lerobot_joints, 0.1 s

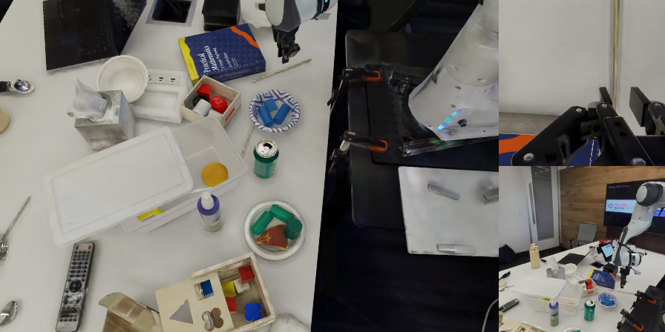R joints -32 42 -1 -134 18 175 -81, 368 -266 59, -2 2 -100, -49 87 3, 26. Camera 410 547 894, 3 -45 -89, -100 -8 0
{"j1.pos": -32.1, "j2.pos": 42.5, "j3.pos": -1.2, "j4.pos": -134.4, "j5.pos": 17.5, "j6.pos": 175.3, "j7.pos": -80.8, "grip.pos": 30}

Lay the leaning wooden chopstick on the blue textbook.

{"j1.pos": -32.7, "j2.pos": 42.3, "j3.pos": -0.8, "j4.pos": -136.7, "j5.pos": 17.3, "j6.pos": 178.9, "j7.pos": -81.8, "grip.pos": 30}
